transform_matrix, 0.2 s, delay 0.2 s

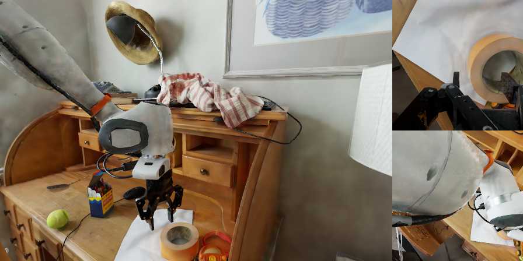R 573 -282 106, 1 -2 -100, 95 -31 1, 56. Camera 246 -671 478, 77 61 -20, 63 -78 0
matrix: 0.306 0.952 0.008 0.573 0.952 -0.306 -0.017 -0.282 -0.014 0.013 -1.000 0.106; gripper: 0.056

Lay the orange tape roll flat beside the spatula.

matrix: 0.330 0.944 -0.005 0.576 0.944 -0.330 -0.009 -0.285 -0.011 -0.002 -1.000 0.102
